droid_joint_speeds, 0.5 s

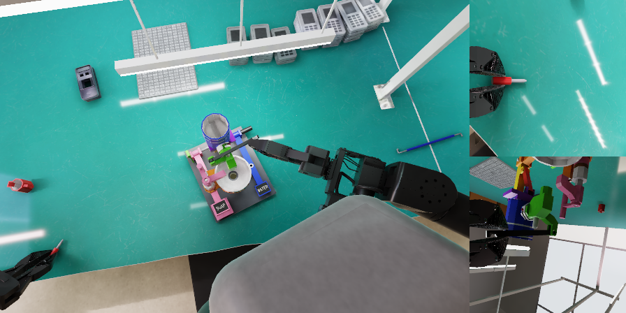R joints 14 -62 20 -137 59 -10 -1, 347 -29 288, 53 85 -9, -11 17 98, 9. L joints 61 81 -1 -61 66 -31 -45, 217 599 19, 46 -41 -79, -60 -80 7, 11. Camera 168 51 861, 27 -6 -96, -21 -98 0

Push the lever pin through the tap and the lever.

[0.00, 0.00, 0.00, 0.00, 0.00, 0.00, 0.00, 1.00, 0.86, -0.17, 1.14, -0.26, -0.20, 0.22, -0.05, 1.00]
